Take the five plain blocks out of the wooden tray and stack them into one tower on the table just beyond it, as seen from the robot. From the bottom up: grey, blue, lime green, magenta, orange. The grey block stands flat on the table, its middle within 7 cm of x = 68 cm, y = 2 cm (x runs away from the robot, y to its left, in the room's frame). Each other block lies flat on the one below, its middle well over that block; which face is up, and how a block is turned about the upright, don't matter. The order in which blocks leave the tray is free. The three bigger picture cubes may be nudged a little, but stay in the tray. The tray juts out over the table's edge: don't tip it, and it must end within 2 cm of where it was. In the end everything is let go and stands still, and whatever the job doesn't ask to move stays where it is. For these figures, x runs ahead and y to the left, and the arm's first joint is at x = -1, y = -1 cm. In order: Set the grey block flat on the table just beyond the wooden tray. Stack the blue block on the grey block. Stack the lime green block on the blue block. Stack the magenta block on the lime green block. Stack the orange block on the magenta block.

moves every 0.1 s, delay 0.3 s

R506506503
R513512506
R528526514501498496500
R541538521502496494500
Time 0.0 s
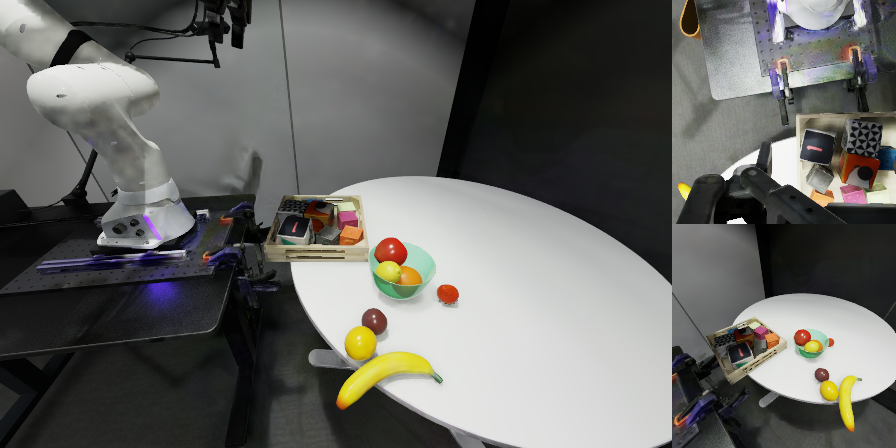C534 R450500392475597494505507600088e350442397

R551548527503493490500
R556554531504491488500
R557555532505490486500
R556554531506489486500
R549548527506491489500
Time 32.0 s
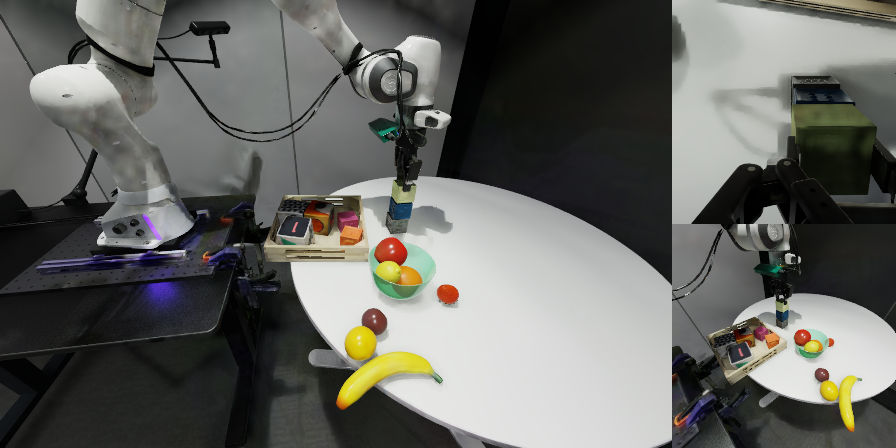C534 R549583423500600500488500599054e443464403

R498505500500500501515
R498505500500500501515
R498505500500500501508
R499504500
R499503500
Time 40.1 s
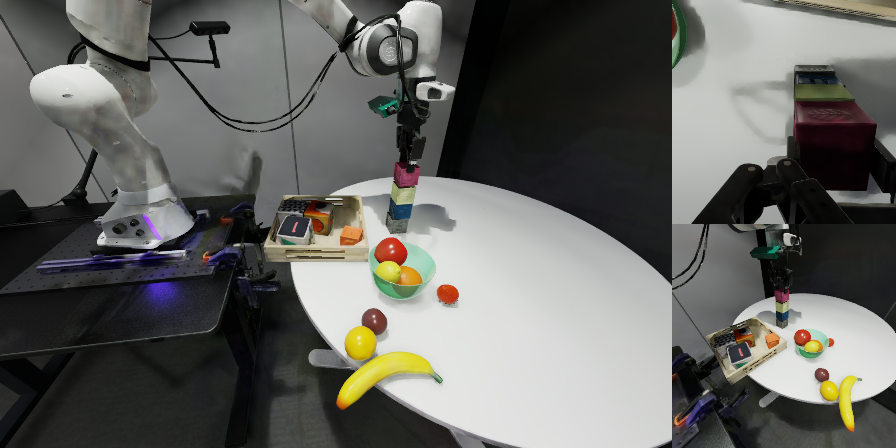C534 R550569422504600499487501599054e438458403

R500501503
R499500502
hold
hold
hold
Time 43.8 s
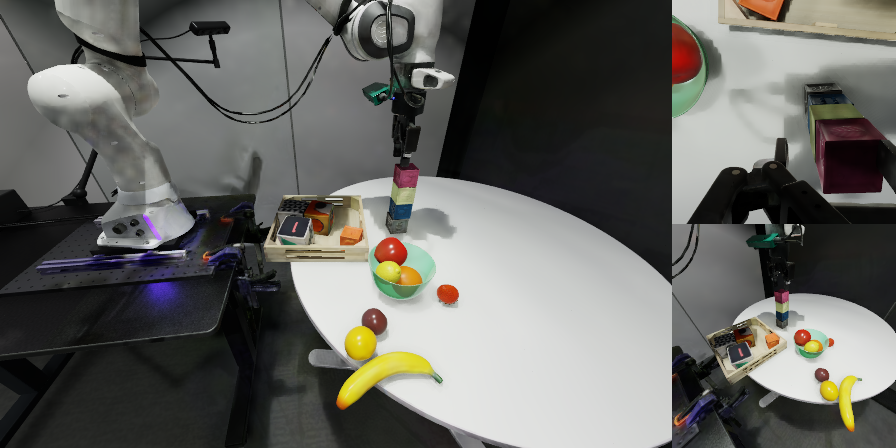C534 R540561413500600501496499600068e430452400

R448578481500523499500
R464583489500520500500
R479575495500514500500
R490568498500510500500
R497552499499507499500
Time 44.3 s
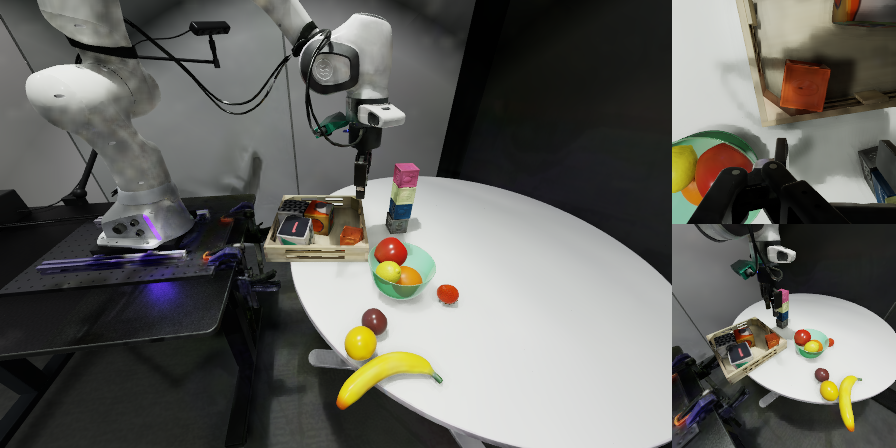C534 R515579399499600500521500598068e419445397

R500539500499505499500
R501524500499504499500
R502514500499503499500
R503508500499503499500
R503507500499503499500
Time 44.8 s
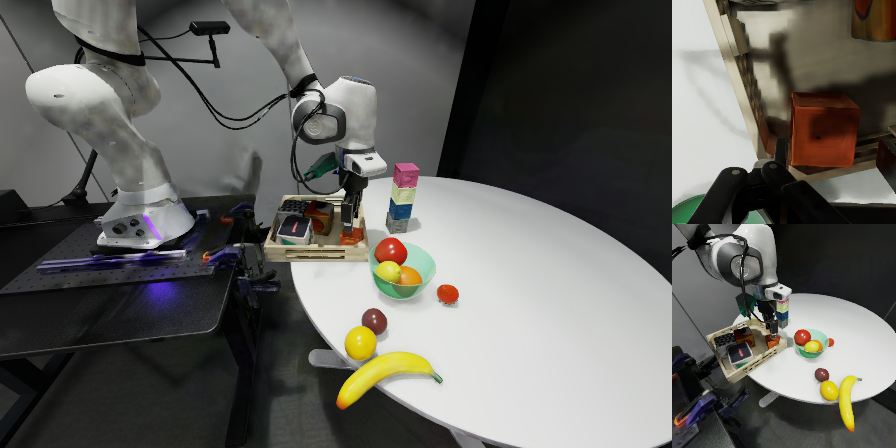C534 R511601398499600501529499596068e430452397

R502506500499503499500
R502505500499503499500
R501504500499503499500
R501503500499503500500
R501502500499503500500
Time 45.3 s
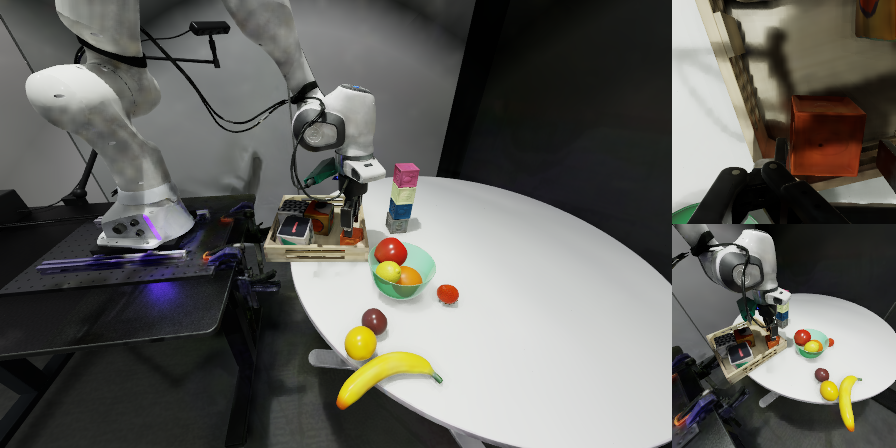C534 R511604398500600501530499596068e432453397

R501502500499503500500
R501502500
hold
hold
hold
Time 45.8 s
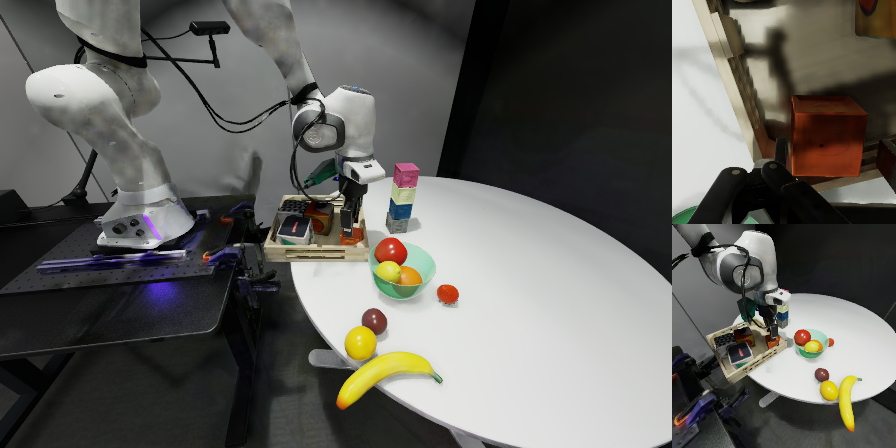C534 R511605398500600501531499595068e433454397

hold
hold
hold
R500504499
R500509499500499499500
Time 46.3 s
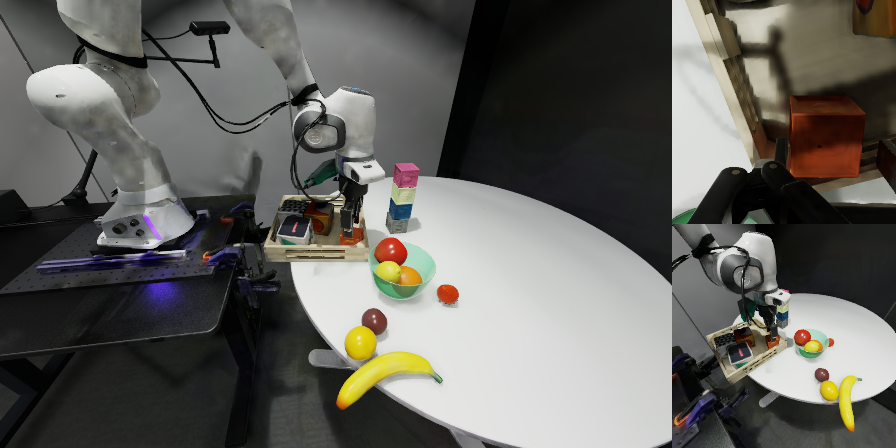C534 R511605398500600500533500595068e434454397

R500513499
R499516499500499499500
R499516499
R499516499500499499500
R500511499499499499460
R500506499499499499460
R500502499500499499460
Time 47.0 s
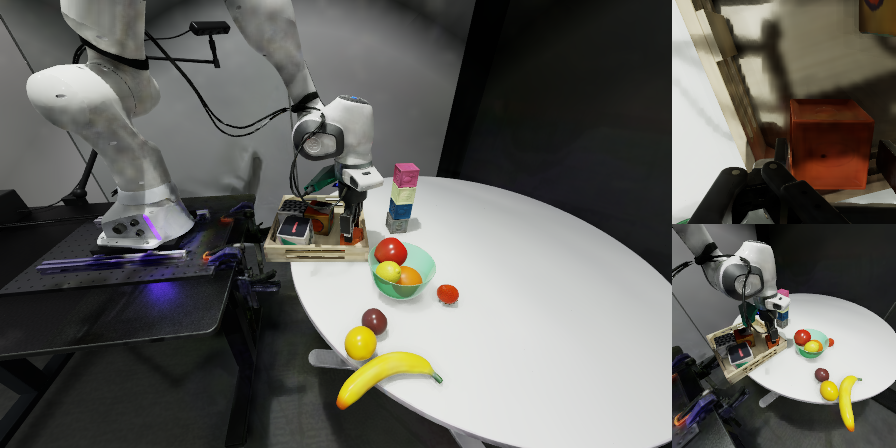C534 R511610398501600501533499595068e436456397

R500499500500500500460
R496492500500500501460
R493484501500500502460
R493465501500499503460
R493446501500499505490
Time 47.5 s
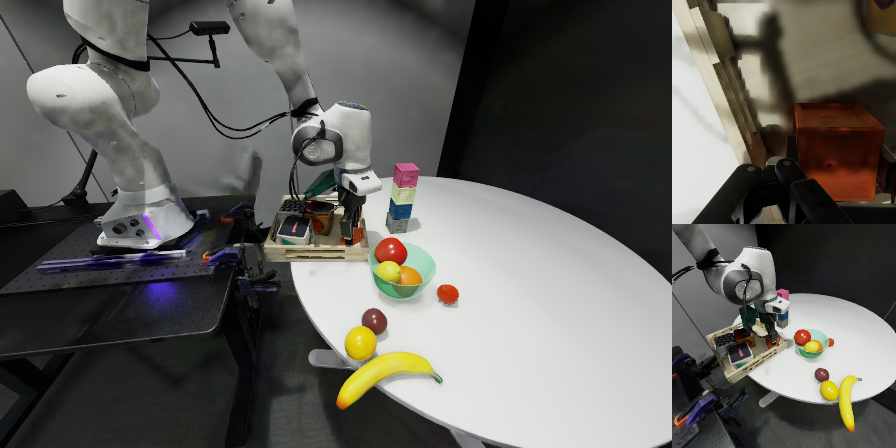C534 R511612398502600500532499595054e437457397

R495421502500495504490
R497403504500492503490
R501394507500486502490
R503391509501482501490
R511397514501479501490
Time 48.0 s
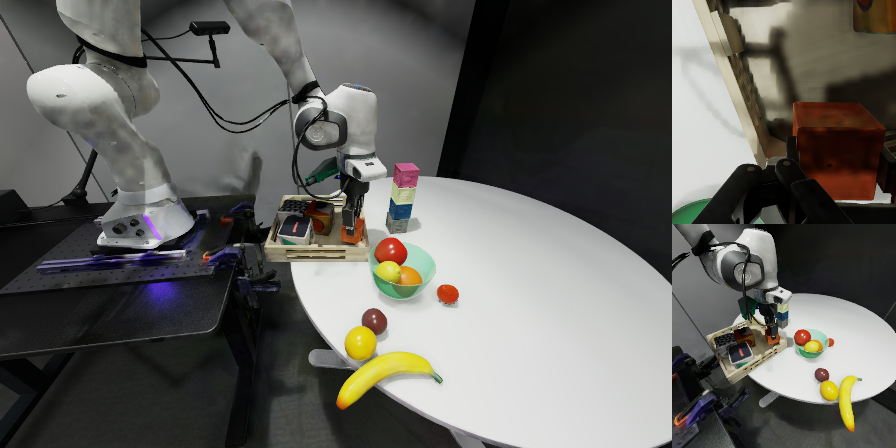C534 R513600398500600500532500595054e431452397

R518404519501477501490
R535426529500477501490
R550445538500477501490
R560471544500480502490
R567491545500483503490
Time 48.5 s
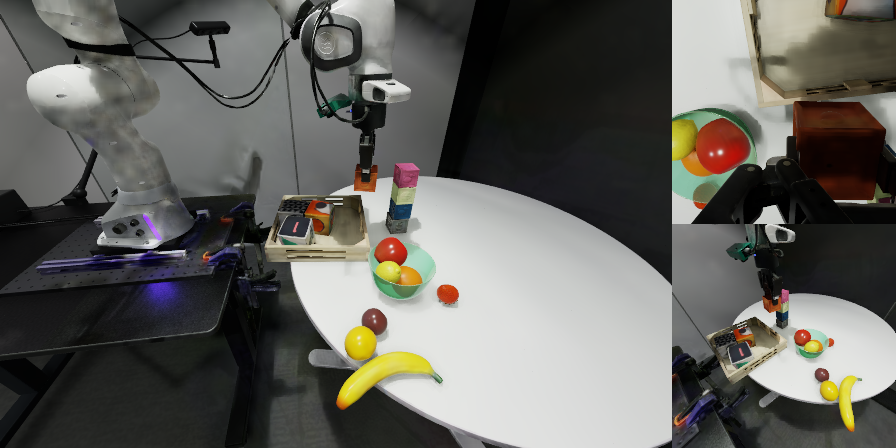C534 R521563403503600500512500599054e414443398

R564504539500487504490
R559508533500490504490
R541512520500493504490
R524514511500495504490
R510509504500496504490
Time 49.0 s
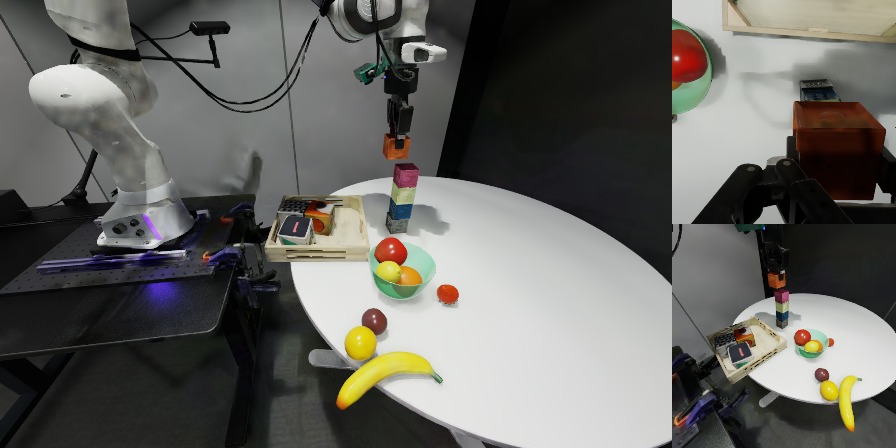C534 R542551419505600500494500600054e424448401

R502502501500496503490
R499496500500497503490
R497493500500497503490
R496493500500497503490
R495494500500496503490
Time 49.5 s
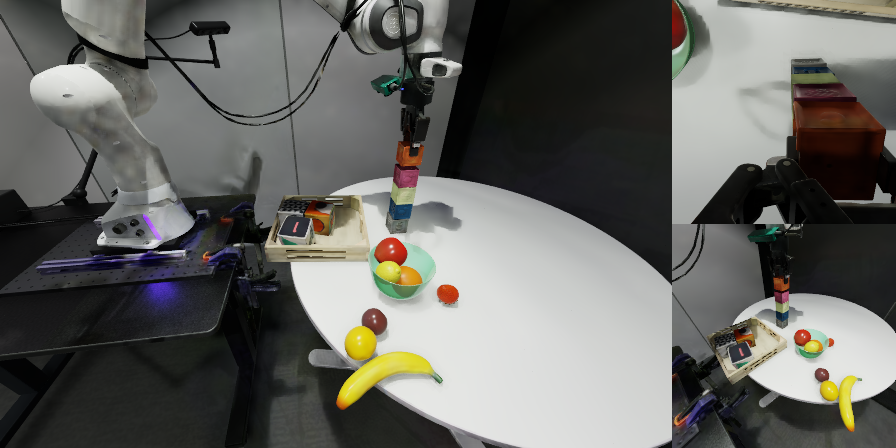C534 R551557423504600500492500600054e434455403

R496495500500497502490
R497497500
R498499499
hold
hold
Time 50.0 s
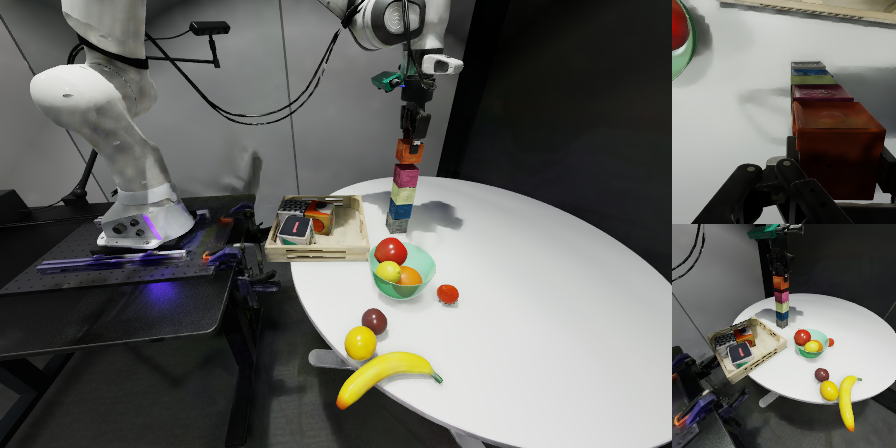C534 R550556423502600500490500599054e435455403

hold
hold
hold
hold
hold
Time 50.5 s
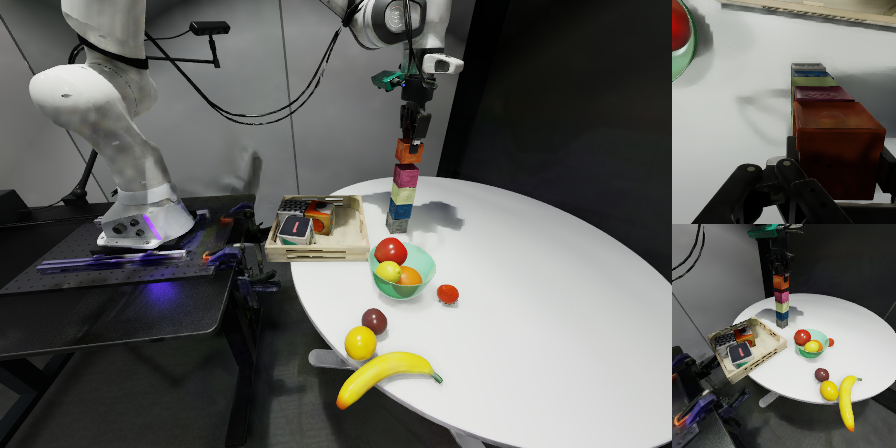C534 R550555422502600500489500599054e435455403

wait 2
R503503500
R506506500500500501490
R505509500
R505511500500500502490
R505511500
R504511500
R503508499
R502504499
R503502499500500500520
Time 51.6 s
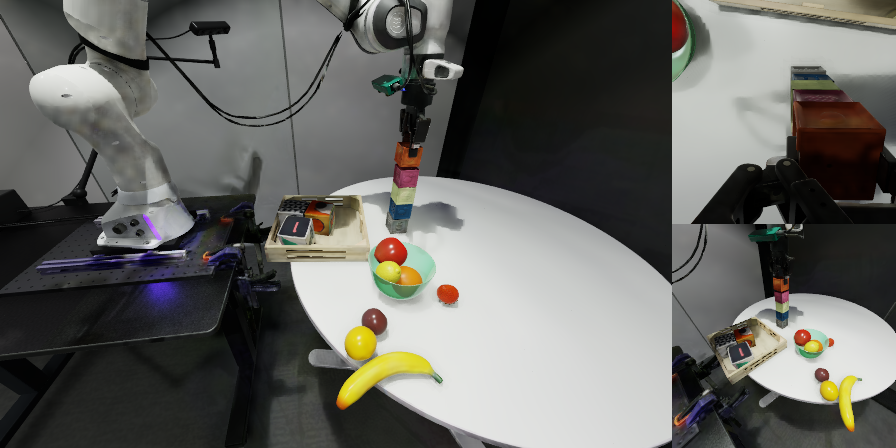C534 R550558422500600500489500599054e436456403

R503502499500500500520
R503502499500500500520
R503502500500500500513
R503502500
R503502500
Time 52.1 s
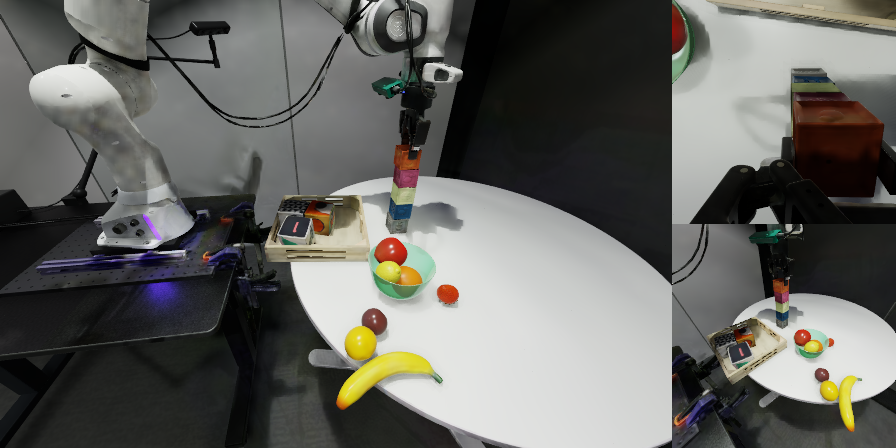C534 R549559422500600500489500599066e436457403

R503501500
R503501500
hold
hold
hold
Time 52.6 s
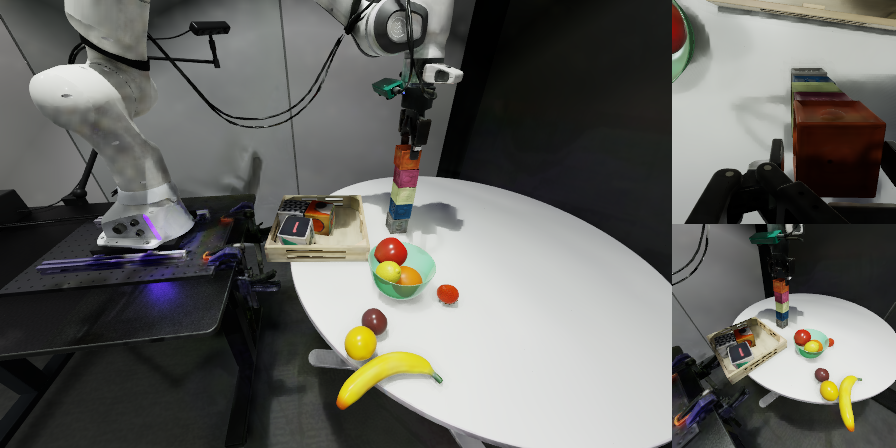C534 R550560422500600500489500599074e437457403

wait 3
R499492499
R499485499
R493471499
R487459499
R469458497
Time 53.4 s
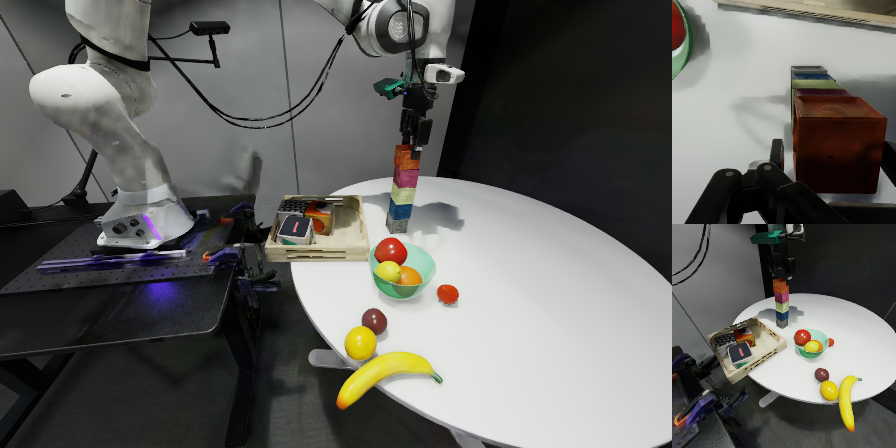C534 R551559422500600500489500599074e437457403

R454461496
R445473495
R439485495
R445493496
R454497498
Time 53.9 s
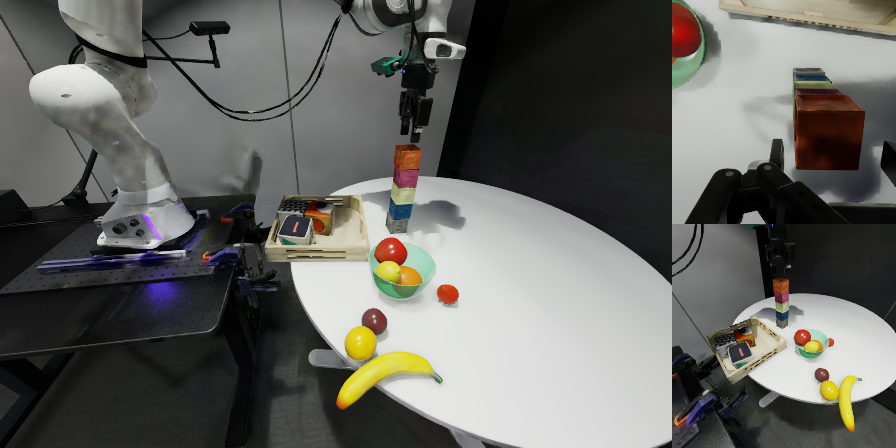C534 R547548421500600499489501599074e431453402

R469499500503501498500
R480501502503501497500
R487501503503501497500
R491501503503501498500
R493501504503501498500
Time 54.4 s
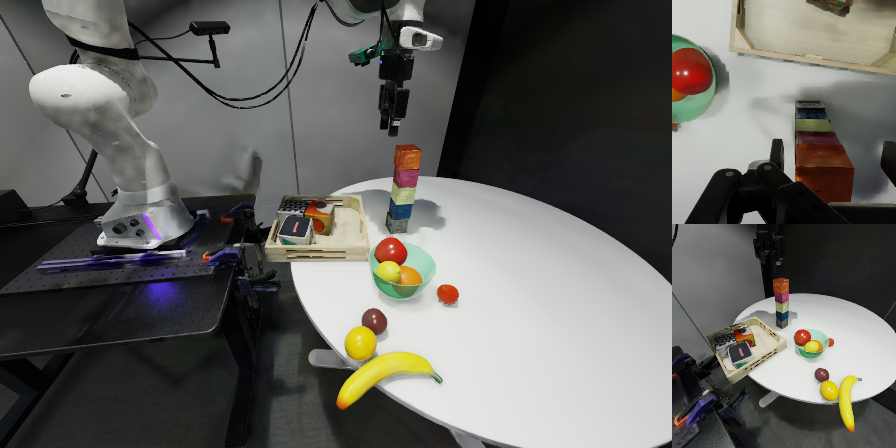C534 R533544419498600497488503599074e420446402

R494500504503501497500
R493500504503501498500
R493500502
R495500502
R498501501
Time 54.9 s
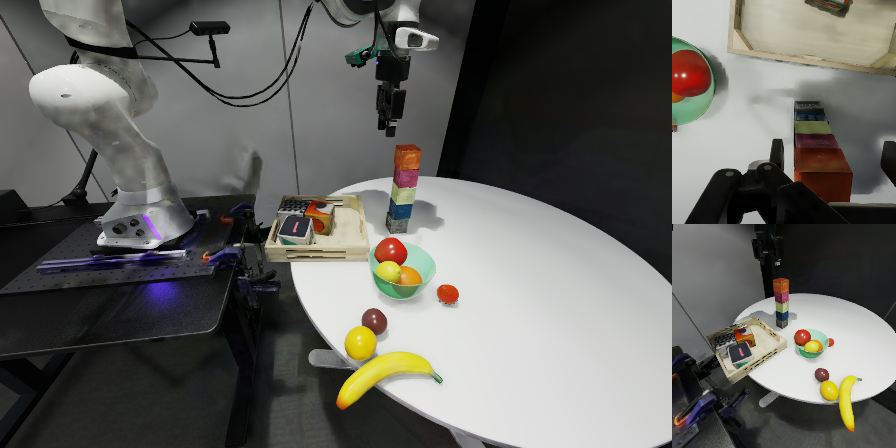C534 R532545420499600498489502599074e418445401

hold
R502501501
R502501500
R502501500
R502501500
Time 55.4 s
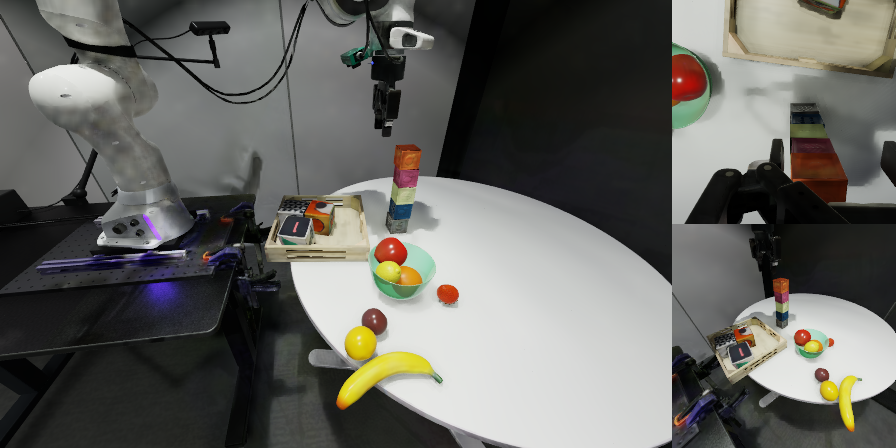C534 R530545420500600500489500599074e416443401

R502501501
R502501501
R502501501
R502501500
R502501500
R502501500
R502501500
R502500500
R502500500
R503499500
R502499500
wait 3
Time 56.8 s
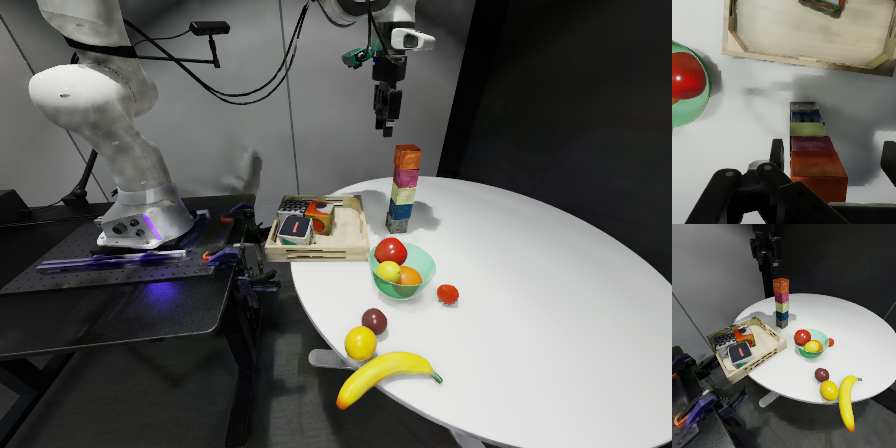C534 R531545420500600500489500599074e417444401

done
